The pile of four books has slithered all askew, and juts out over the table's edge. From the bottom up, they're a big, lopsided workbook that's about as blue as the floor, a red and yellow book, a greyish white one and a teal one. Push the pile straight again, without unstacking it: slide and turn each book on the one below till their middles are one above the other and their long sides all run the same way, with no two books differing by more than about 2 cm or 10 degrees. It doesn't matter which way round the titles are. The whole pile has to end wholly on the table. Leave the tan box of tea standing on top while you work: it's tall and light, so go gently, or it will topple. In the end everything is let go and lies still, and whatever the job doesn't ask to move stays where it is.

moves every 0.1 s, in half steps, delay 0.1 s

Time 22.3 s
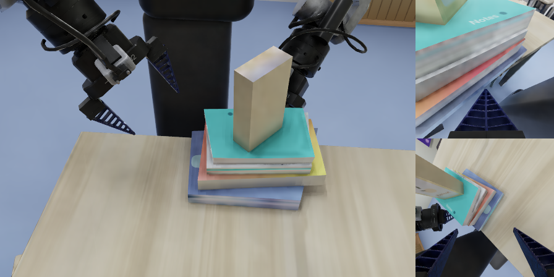C544 R479609375560579487428547449102e403569430 L526643398446560441423492563000e594544461

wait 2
L503496497
L506494497
L506492495
L502492490
L501492486
L501490483
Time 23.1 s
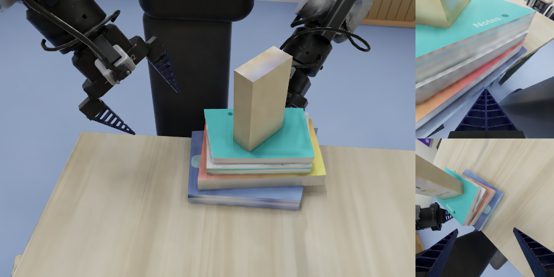C544 R479609375560579487428547449102e403569430 L526642398446561442423491563000e595543461

L503490479
L501490475
L503490470
L502490469
L502490466
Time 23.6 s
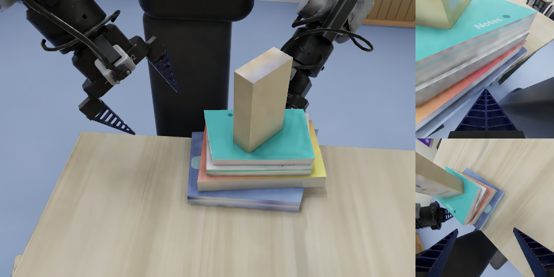C544 R479609375560579487428547449102e403569430 L526642396445562443423490563000e595543461

L502490466
L502490466
L500490467
L500490467
L502490466
